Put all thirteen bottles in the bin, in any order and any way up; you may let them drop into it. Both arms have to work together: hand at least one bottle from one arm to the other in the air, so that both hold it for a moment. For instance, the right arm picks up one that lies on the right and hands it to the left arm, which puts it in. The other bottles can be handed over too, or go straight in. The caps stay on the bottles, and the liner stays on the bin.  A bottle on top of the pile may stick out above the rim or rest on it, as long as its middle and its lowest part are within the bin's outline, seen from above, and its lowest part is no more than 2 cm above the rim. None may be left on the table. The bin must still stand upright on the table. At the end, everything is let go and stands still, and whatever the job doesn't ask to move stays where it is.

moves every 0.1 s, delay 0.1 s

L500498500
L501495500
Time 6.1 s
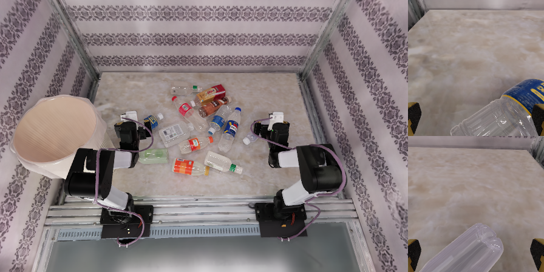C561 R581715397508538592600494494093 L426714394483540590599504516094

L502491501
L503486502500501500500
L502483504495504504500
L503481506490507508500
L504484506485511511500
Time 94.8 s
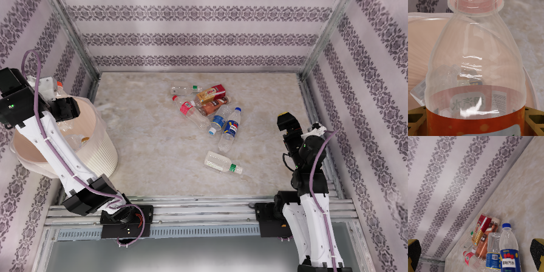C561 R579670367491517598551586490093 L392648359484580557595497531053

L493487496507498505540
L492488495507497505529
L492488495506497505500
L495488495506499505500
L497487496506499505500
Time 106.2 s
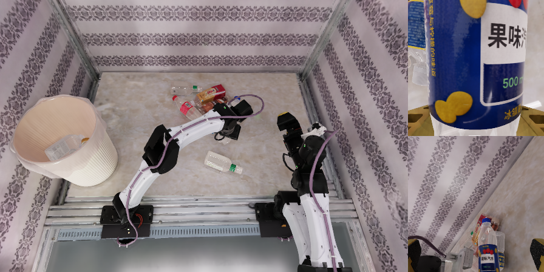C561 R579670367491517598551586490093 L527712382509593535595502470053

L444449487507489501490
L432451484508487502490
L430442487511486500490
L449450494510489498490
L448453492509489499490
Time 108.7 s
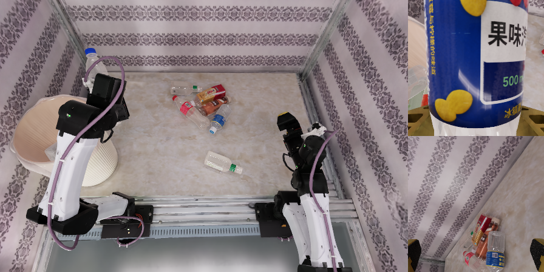C561 R579670367491517598551586490093 L426642359468568566592505539053

L462484479506501501490
L464486481507502500490
L468490487510503500490
L472493493511505501490
L478495499511507501490
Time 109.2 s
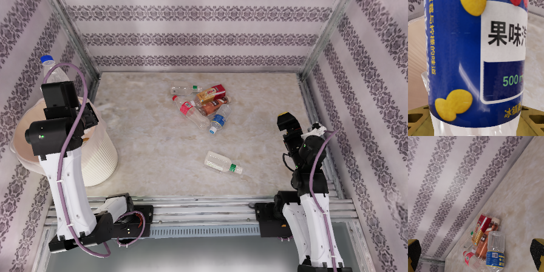C561 R579670367491517598551586490093 L404641349458568560584505553053

L490490504512510502490
L494486507513511503540
L495485506513510504540
L493484504513507505529
L495485504511507505500
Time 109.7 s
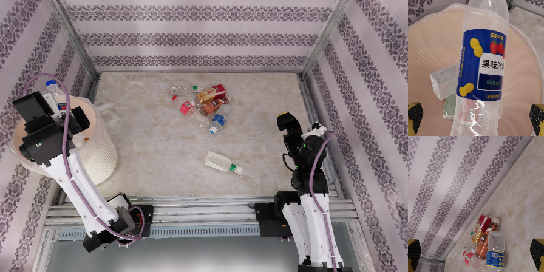C561 R579670367491517598551586490093 L394645346458567561583501556091

L498485505511507505500
L499485504510506505500
L500485504510506505500
L501484503509506505500
L500484502509505505500
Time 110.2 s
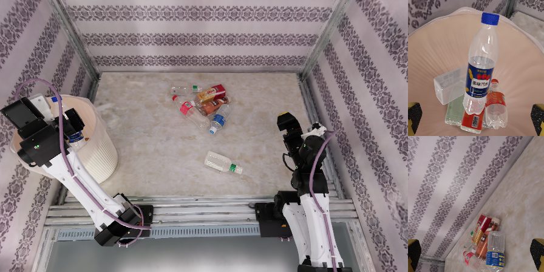C561 R579670367491517598551586490093 L389646346458565563583499556092

L501485502509505505500
L503486503508505505500
L506485504508506505500
L507483504508506505500
L507483504508505505500
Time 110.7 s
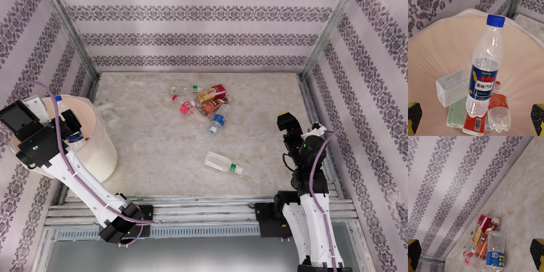C561 R579670367491517598551586490093 L387647345457564564583498556092

L507484503507505505500
L508484503507505505500
L507486502506504504500
L504490502504502503500
L501496502
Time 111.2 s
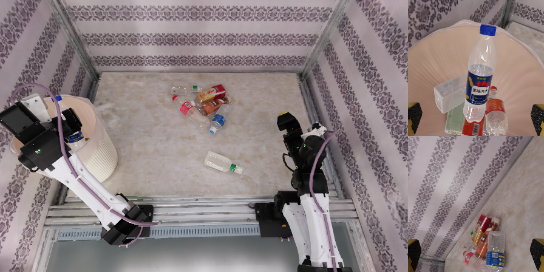C561 R579670367491517598551586490093 L389643346458559569585499553092

hold
hold
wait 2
L507503500499503500500
L514504500498506501500
L528505501496513503500
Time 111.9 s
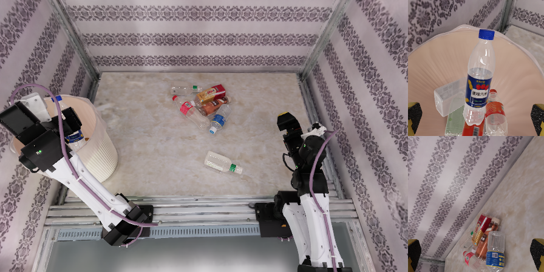C561 R579670367491517598551586490093 L389642346457557570585499553092

L540506500495518504500
L547510499493520504490
L548515496491520503490
L545519493489519504495
L541521492487516504500
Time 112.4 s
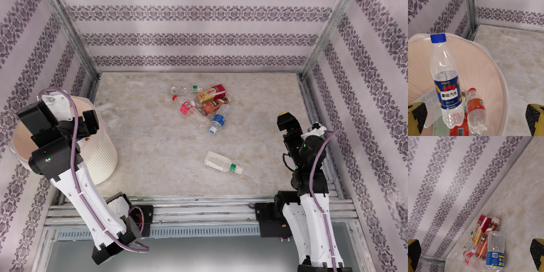C561 R579670367491517598551586490093 L407642350476555580596505526083

L539521491487515505500
L536520490487514506500
L532520489488511506500
L529521490488510507500
L527522491489510507500
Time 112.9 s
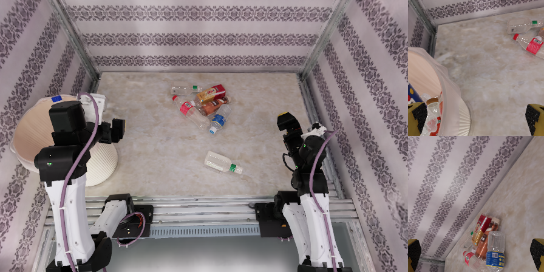C561 R579670367491517598551586490093 L429645351500560580599513491083

L525524493489509508500
L524528495488509509500
L525531497488510509500
L523533498489511510500
L523533498491512510500
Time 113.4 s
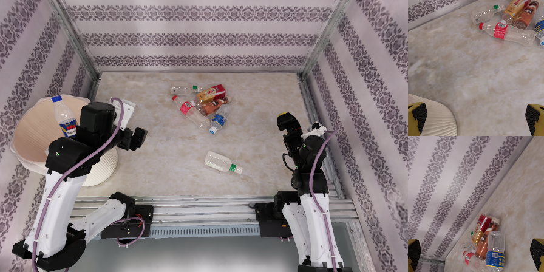C561 R579670367491517598551586490093 L444650351515566573593517466083

L525530499492513509500
L528527502494515509500
L531525504496517508500
L534525504496519508500
L535525503496520507500
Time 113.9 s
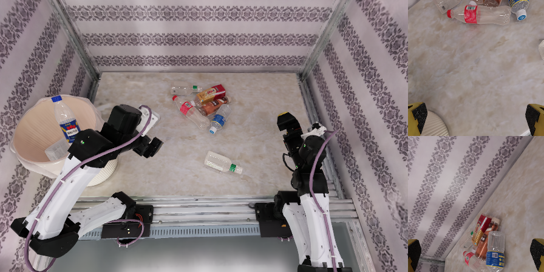C561 R579670367491517598551586490093 L457663350523576561581520445083

L537524503496521506500
L538524502496522505500
L539524501495523505500
L540525500495523505500
L540526499495523506500
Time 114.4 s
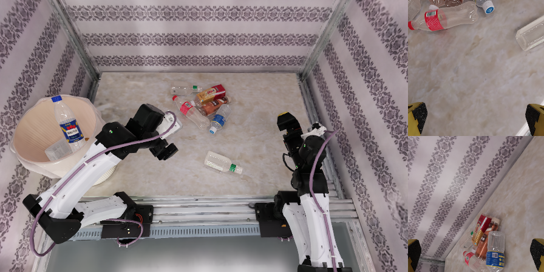C561 R579670367491517598551586490093 L473674352532583546560520423083

L540526498495524506500
L539526498494524505500
L539526498494524505500
L539525498495524505500
L541522497495524504500
